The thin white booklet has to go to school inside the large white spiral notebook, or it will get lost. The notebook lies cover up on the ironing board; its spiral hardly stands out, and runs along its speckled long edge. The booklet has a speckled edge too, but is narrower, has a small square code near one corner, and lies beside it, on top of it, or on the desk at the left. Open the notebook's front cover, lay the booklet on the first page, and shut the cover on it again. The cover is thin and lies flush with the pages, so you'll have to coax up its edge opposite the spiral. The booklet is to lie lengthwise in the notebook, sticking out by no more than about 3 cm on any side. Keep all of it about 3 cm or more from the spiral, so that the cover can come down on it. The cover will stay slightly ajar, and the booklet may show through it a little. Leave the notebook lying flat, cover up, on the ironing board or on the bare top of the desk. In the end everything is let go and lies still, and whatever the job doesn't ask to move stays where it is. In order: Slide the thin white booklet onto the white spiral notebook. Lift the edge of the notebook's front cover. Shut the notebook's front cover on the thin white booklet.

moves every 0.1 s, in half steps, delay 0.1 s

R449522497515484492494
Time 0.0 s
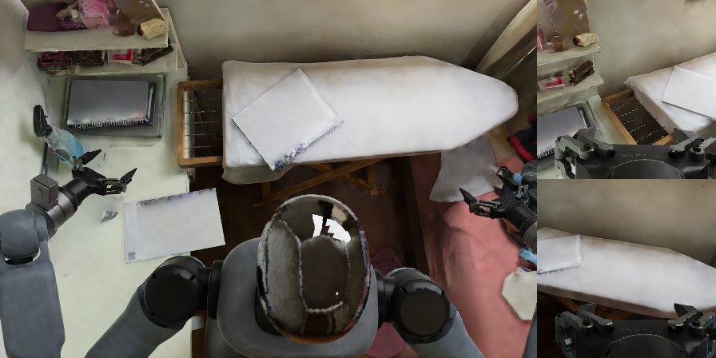C572 R631746328475560576595499532103e615716186 L410744340539555574589500454104e402716197

R399544494531468485494
R370558489533460485489
R371554493535460484492
R373552493535462486488
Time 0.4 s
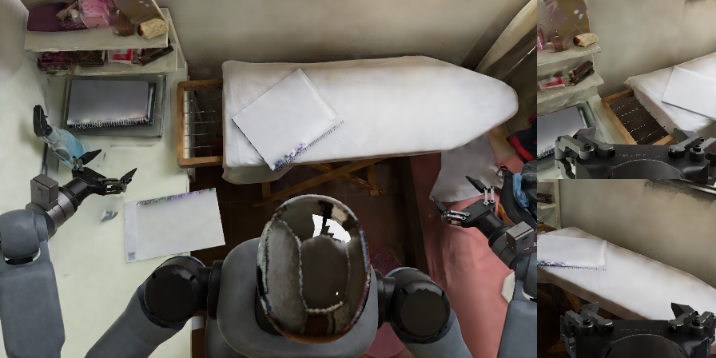C572 R609756327461545581581476553093e607721182 L410744340539555574589500454104e402716197

R375552492535462486492
R377552494535462484489
R379554494535462484492
R381554494535464486489
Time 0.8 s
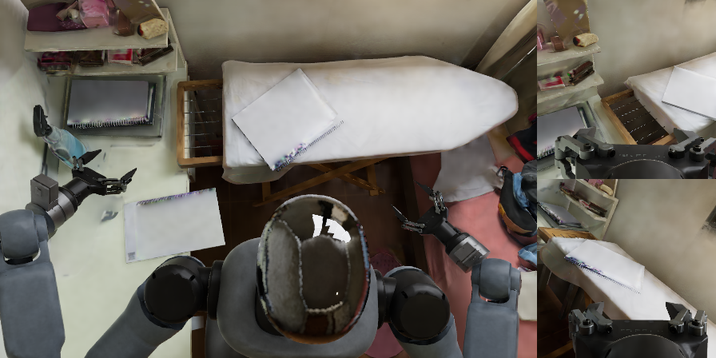C572 R580768325441529575556448564079e599732184 L410744340539555574589500454104e402716197

R383554494535464486492
R381554494535462484489
R383552496535464484492
R381550498535464486489
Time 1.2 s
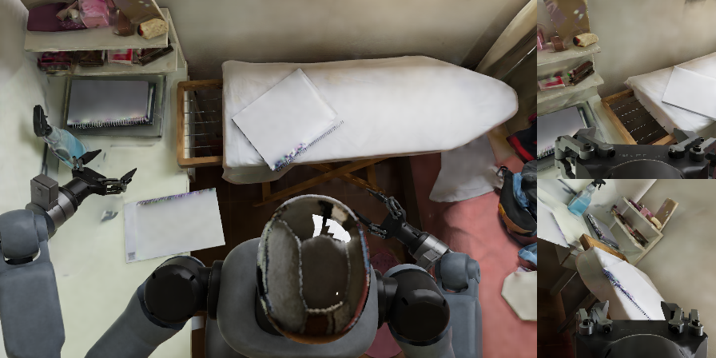C572 R558777324427520566534428560068e602740191 L410744340539555574589500454104e402716197

R376556488533460485492
R367566477534454481489e632492615
R365564477534454483492e567538612
R378558488534460483489
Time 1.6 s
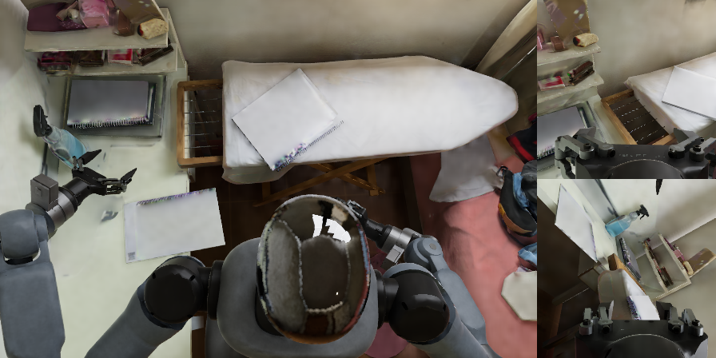C572 R533789321413516546508412546055e621741208 L410744340539555574589500454104e402716197

R381556494535462484492
R381552496535462484489e490570599
R383554496534462483492e484566602
R385552499531466487491
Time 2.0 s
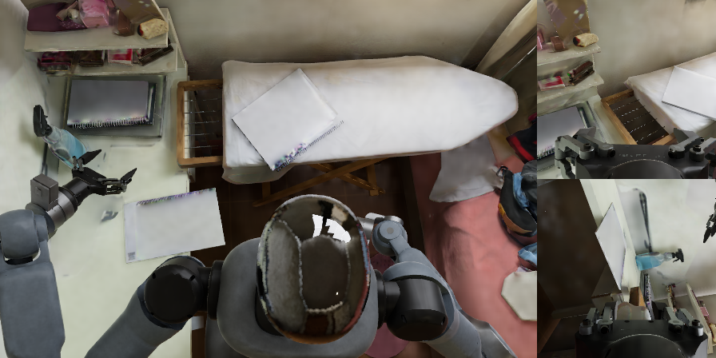C572 R508800319405520525485403520043e619755227 L410744340539555574589500454104e402716197

R388552501525472491494
R402548502518482496495e466544580
R414544505510488501500e477530577
R426546505504494502500
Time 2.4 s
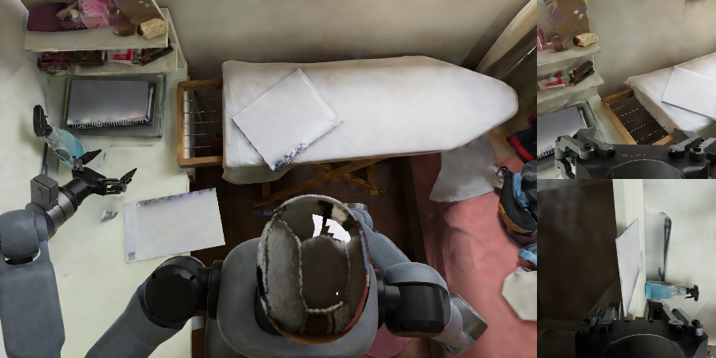C572 R487809319403520513480402504037e612766242 L410744340539555574589500454104e402716197

R431540509503498506500
R434538507501500506500e467522554
R437542510501500506500e472518561
R462526504
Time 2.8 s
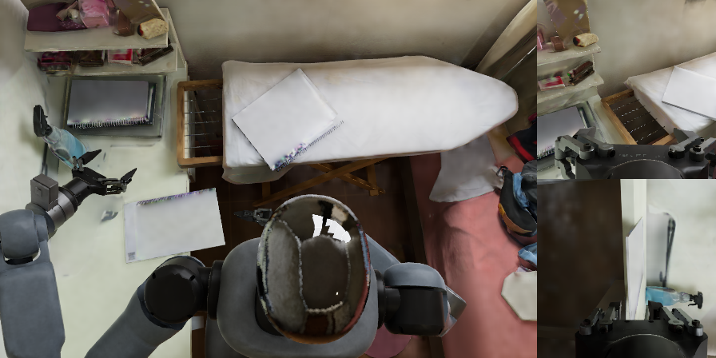C572 R473816321402515513486401502036e605770251 L410744340539555574589500454104e402716197

R488514501
R502504502
hold
hold
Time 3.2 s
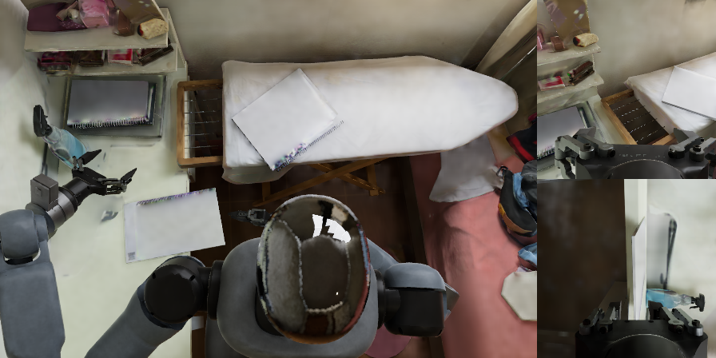C572 R471818321402515513485401502036e602772254 L410744340539555574589500454104e402716197

R478502504
R457502508
R462498504
R470500503e497500532
R470504503e500498538
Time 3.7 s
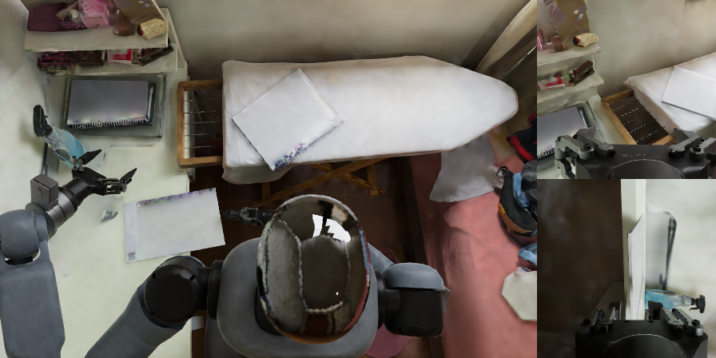C572 R464818322402514513486401502036e599773256 L410744340539555574589500454104e402716197

R474502501
R478502500
R478502502
R480502502e496500522
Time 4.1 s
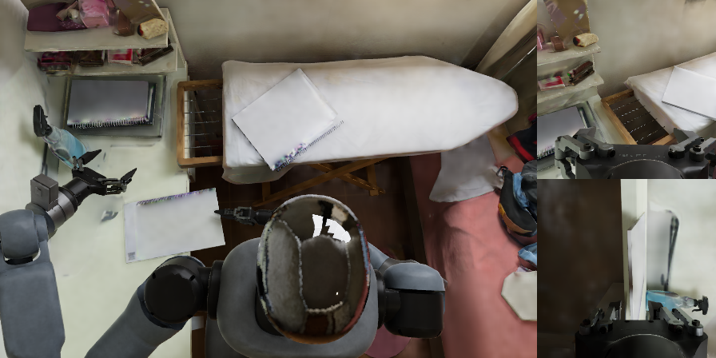C572 R459818323402515513486401502036e598773261 L410744340539555574589500454104e402716197

R486502501e501496526
R490504501
R490502501
R494498501501500506474
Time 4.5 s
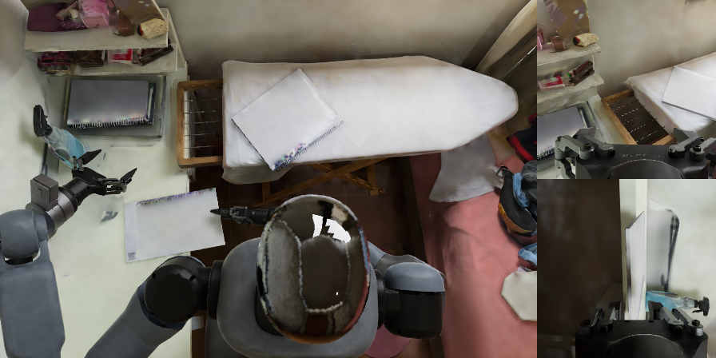C572 R457818323402515513485401502036e597773264 L410744340539555574589500454104e402716197

R498492500501500512474
R502498500501500514472e500498516
R500496500501500514485e498498520
R500500500501500508495
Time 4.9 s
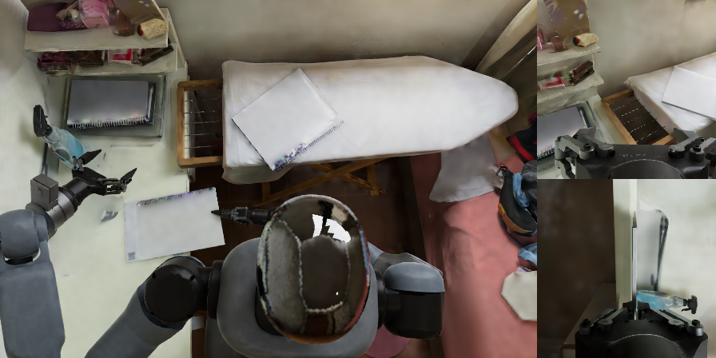C572 R457815323401504513496400501004e596774265 L410744340539555574589500454104e402716197

R502506500
R500504500
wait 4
R508466501 L508508503516510519491
R516430500 L515516507530520537491
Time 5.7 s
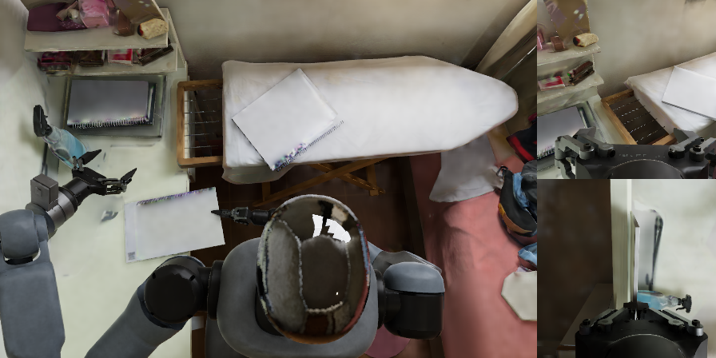C572 R458813323401505513495400501004e599772266 L410746341537552577586513450099e404717195

R526402503 L527522505534524541484e530506477
R526388501501498506497 L527520507534524541489
R547400509501494506497 L527524505532524539484
R566416516501492506497e568454521 L527520507534524541489
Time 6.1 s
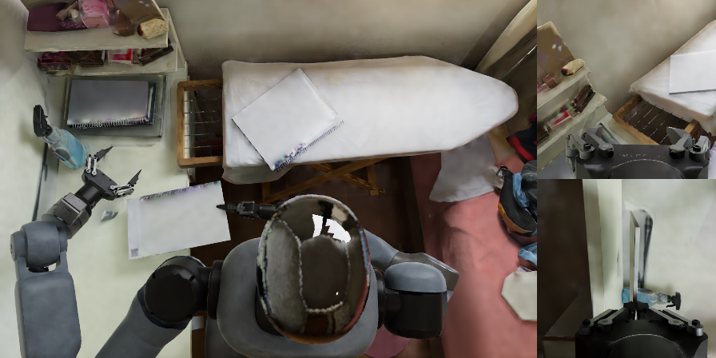C572 R465798324401505511496400502004e608767266 L413750342536545582569547444084e409720192

R585440530502492504497e574444533 L525520506536524541484
R593452529502490504497 L525518506534524539489
R597464528500490504497 L521520508534522539485
R598464534500492504497 L521520508536524539490
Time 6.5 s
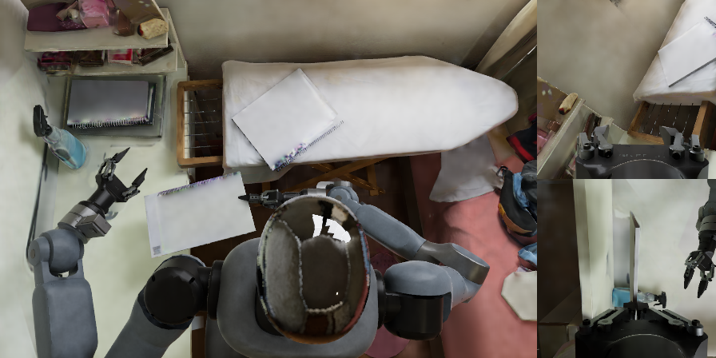C572 R484790329400503504497400501004e621757270 L418754343538534586538578451066e415727191

R600468538500492504497e554434537 L522524504536526537485
R602470538500490504497e550432541 L520524504536528535489
R602474536500490502497 L524528500535532529485
R600474534500492502497 L528530497535534527490
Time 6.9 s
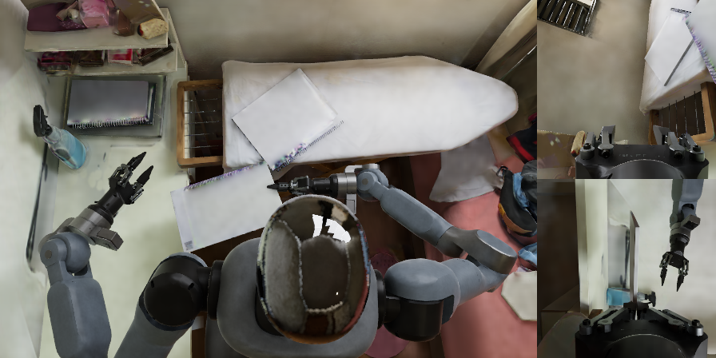C572 R505785336400501497499400501004e631743278 L423757345548522585507595471049e414731196

R600474534500490502497e539402566 L544546480528548521489e338334564
R602476534500490500497e529398573 L559554466528560515494e327336620
R604478538500490500497 L566560453520572502495e336366665
R604476536500490500497 L571566443513578493500e357406697
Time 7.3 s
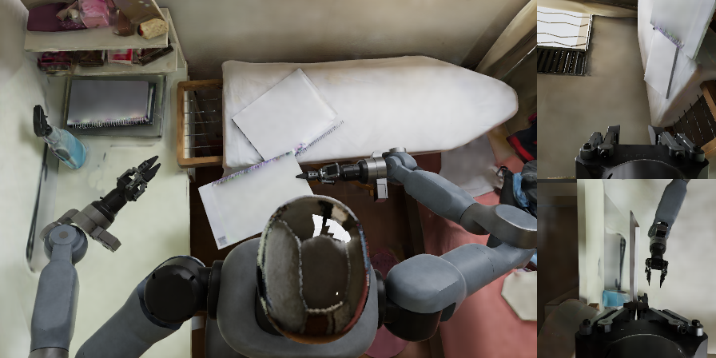C572 R528779343401499489501400501004e637727289 L434763341574512567492599491038e389710217

R561486524 L564568439507580489500e385436722
R519494514 L555566444505576487500e415442756
R498496498e496482519 L548560459505566491500e459406840
R496494498e496476522 L547556467504556496500
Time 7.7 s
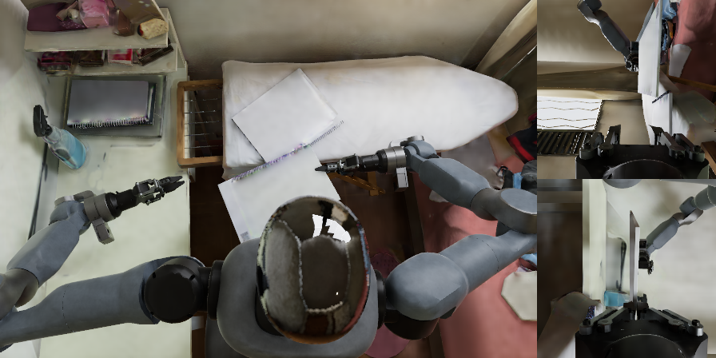C572 R534779345401500488500400501004e637720294 L446771333596501529499600500038e375699253

R498492500 L578554472500540498500e535488706
R498490500 L601548488498520500500
R498494498 L561522492498506498500
R498496498e497486512 L524500496
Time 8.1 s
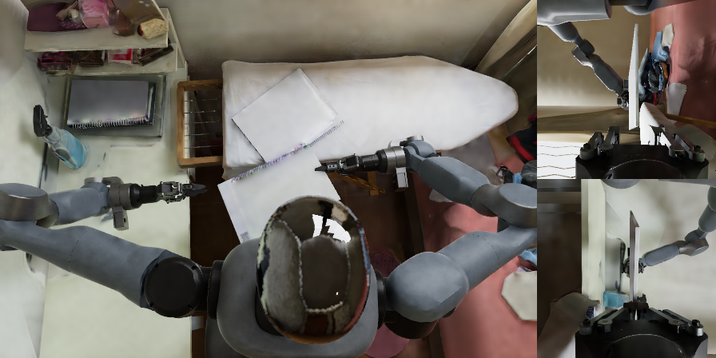C572 R534778345401500487500400501004e637718296 L461779330599500510500600501038e378694288

Re497486512
hold
hold
hold
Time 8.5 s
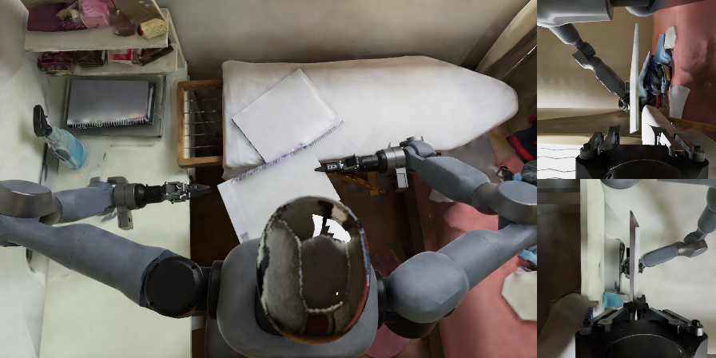C572 R534778345401500487500400501004e637717297 L461779329599500510500600501038e378695289

hold
hold
hold
hold
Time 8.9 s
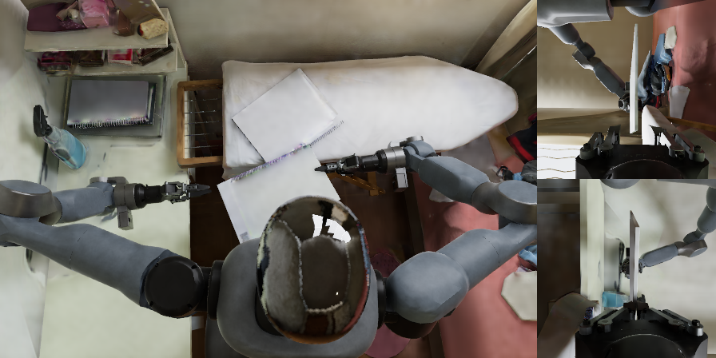C572 R534778345401500488500400501004e637717297 L461779329599500510500600501038e378695290

L518504498
L534506497500500498500
L531500493
L528498497
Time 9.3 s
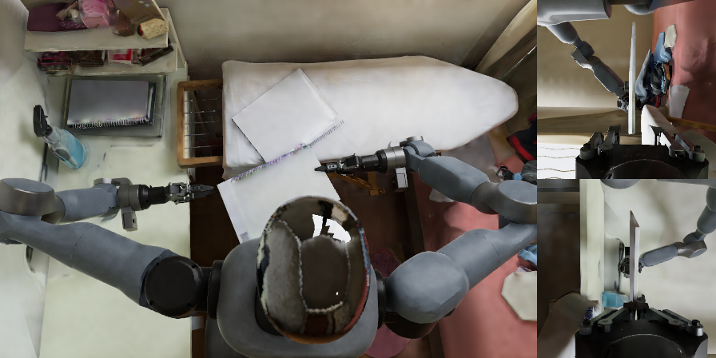C572 R534778345401500488500400501004e637717297 L465780329599499511501600501038e379696291

L528498501
L528496501e500506498
L524496502e497508494
L518496500
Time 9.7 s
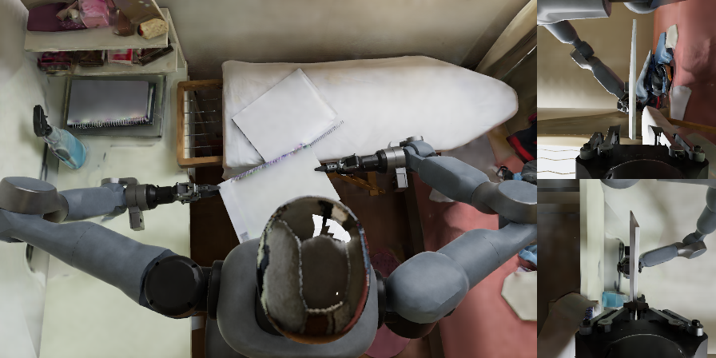C572 R534778345401500488500400501004e637717297 L469780330599499511501600501038e379696292

L516496498
L514498501
L514498501
L516496500
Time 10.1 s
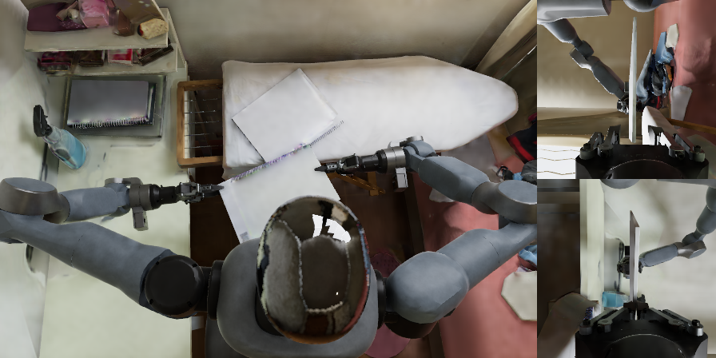C572 R534778345401500488500400501004e637717297 L472780330599499511501600501038e379697292

L512496499
L508498499500502498472
L506498501500500498472
L504500502500500500471
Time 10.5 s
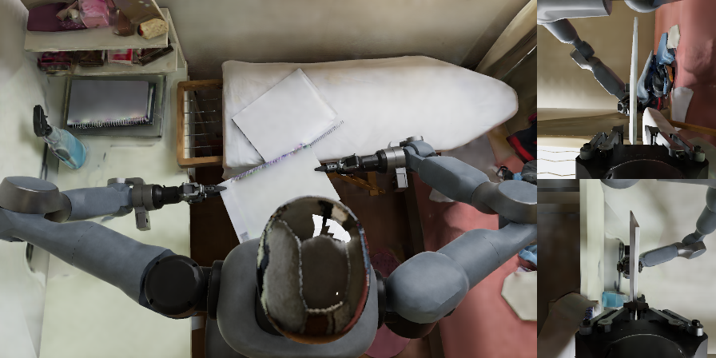C572 R534778345401500488500400501004e637717297 L473780329599499511501600500015e379697292

L504502500500500500485
L504500500500500500495
L504500500
L504498502
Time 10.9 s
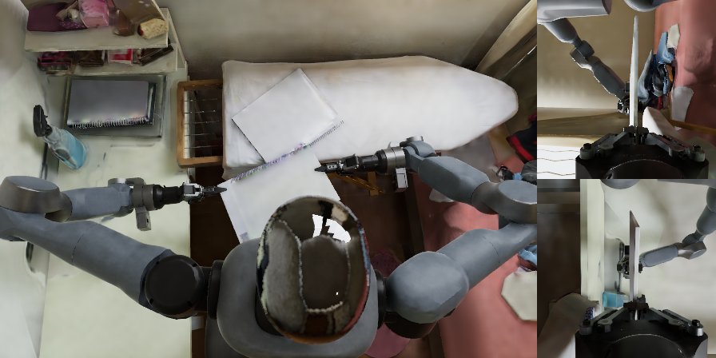C572 R534778345401500488500400501004e637717297 L473780329599499511501600500004e380697292

L504498502
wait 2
R500498500500500500532
R500498500500500500532
R500500500500500500526
R502504500500500500508 L502496500
R502506500
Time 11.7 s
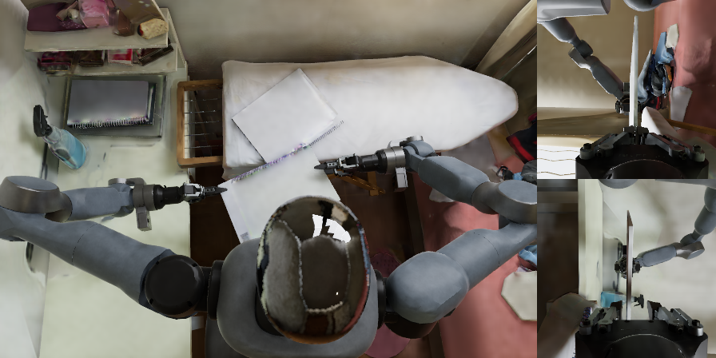C572 R533777345401498488501400501034e637717297 L473781329599499511501600500004e380697292

R502506500
R502506500
R502504500
hold
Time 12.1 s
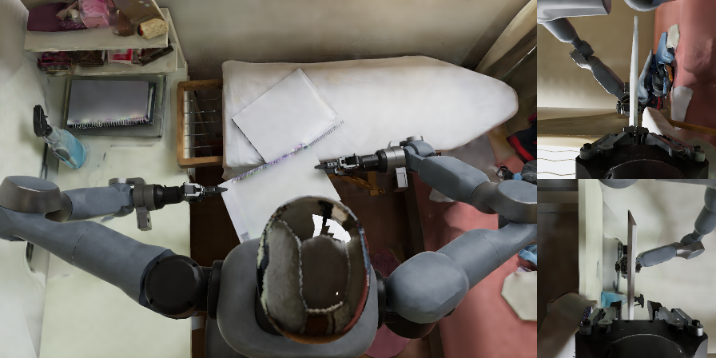C572 R534778345401499488501400501034e636717297 L474780329599499511501600500004e380697292

hold
L463500514502498500497
L427500529502494502497
L406510550503488506497
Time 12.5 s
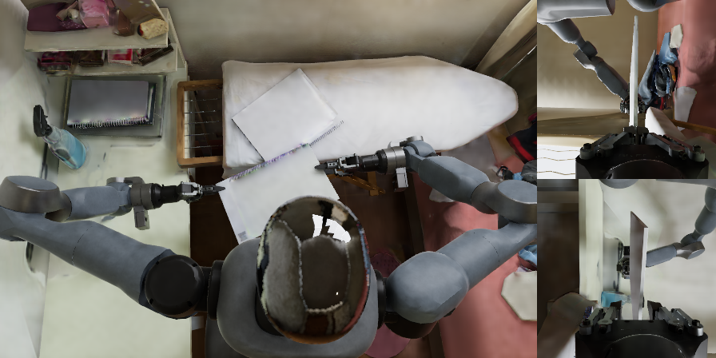C572 R534778345401499488501400501034e636716298 L468779332599498512502600501004e379697292

Re497482514 L407512555503484506497
Re496478519 L419514572503478508497
L426516586503474510497
R469500527489524495500 L435514593505474508497
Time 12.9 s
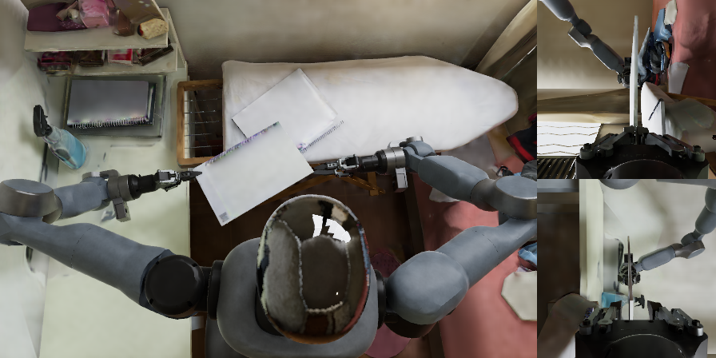C572 R534778345401499487501400501034e637715298 L452781347597501526498600503004e379697291

R439504550477546490500 L437516593505474508497
R424500540471550493500e518482476 L439518593505474510497
R419500538471550493500e511486487 L437516593505472510497
R419502538473548491500 L439514593505474510497
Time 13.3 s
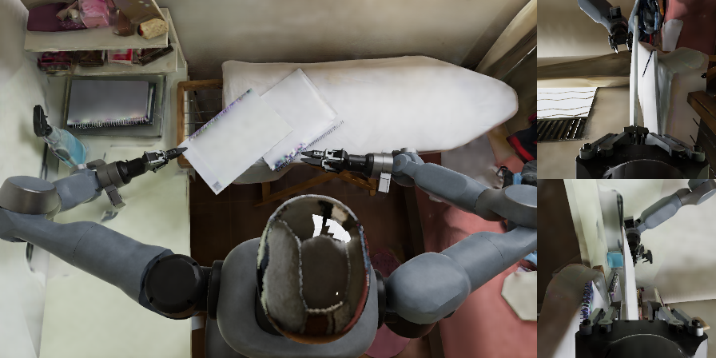C572 R521780359403508525497402519034e639714294 L440783366589504545493600505004e380699293

R420502540473550491500 L439514591505474508497
R417504538471550493500 L439514593505474508497
R417504534469548493500 L439516591505474510497
R417506536469550491500e450558545 L449522575505478508497
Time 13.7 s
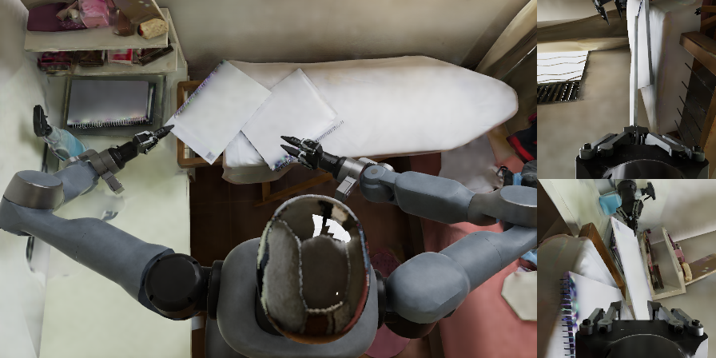C572 R507781372421522557502408538034e635719298 L428785386579506561487599507004e382702297

R417506536471550491500e429576555 L461528556503484506497
R417512534471548491500 L476536524500492504497
R419514536471548489500 L487532507
R424516540471548489496 L492522501
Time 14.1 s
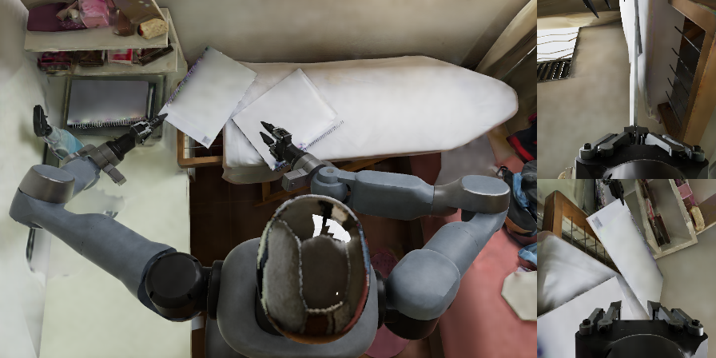C572 R490780380444538574517418554034e617726312 L424791392575506566485599507004e385706301

R440528562473556475500e241298703 L492508503e508500515
R464548562479552468500e260336651 L492498505e507494513
R485562556485546467500e293380603 L496500500
R506566544493532471500e345418562 L494500501
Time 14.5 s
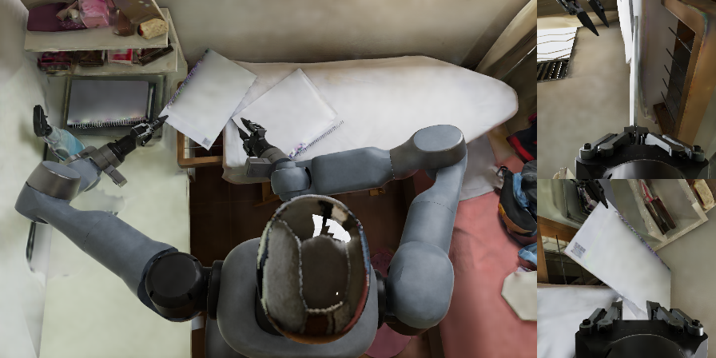C572 R479785385463552577527427562031e593713333 L424792393574507566485599507004e386707303

R515558529502514478500e406454529 L496500500
R526534518505502485500 L496500500
R527518509503500490500 L496500500
R521508506503500492500 L496500500
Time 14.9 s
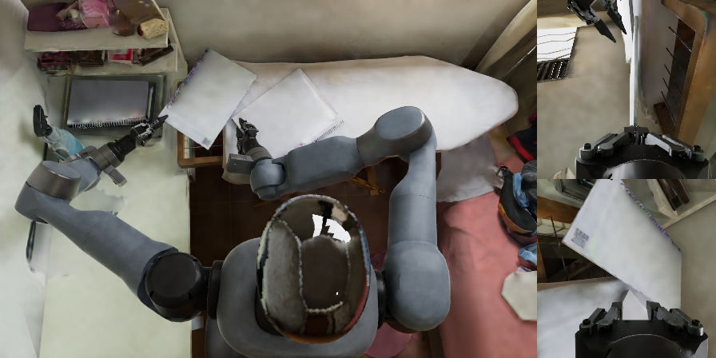C572 R478791388470554579527425561031e578706339 L424792393574507566485599507004e386707303

R522510504501500490500
R522510504501500490500
R520510504501500492500
R512506503
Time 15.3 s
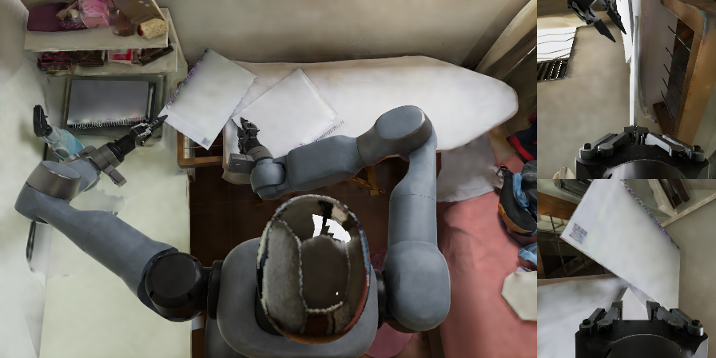C572 R480792389472554579525424560031e578705339 L423792393574507567485599507004e386707303

R508504501
R506502501
hold
hold
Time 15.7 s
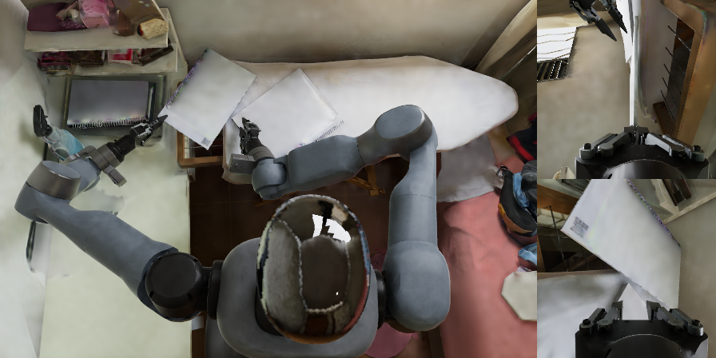C572 R481792389472554579524424560031e577704339 L423792393574507567485599507004e386707303

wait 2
R500504500
R500508500
R500512500e480486504
R500514498e476482504
R500508502
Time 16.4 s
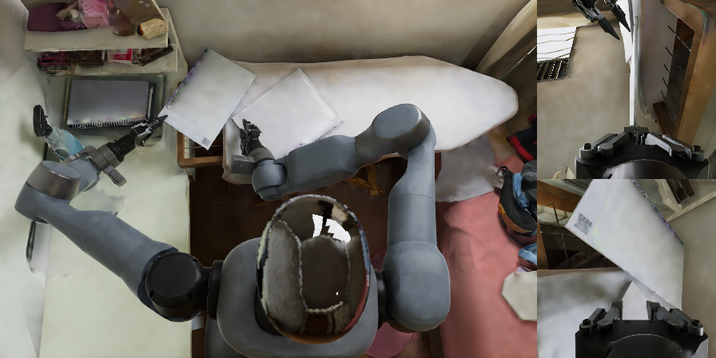C572 R480794389472554579524424560031e575703340 L423792393574507567485599507004e386707303

R502508504
R500500500
R500500500
hold
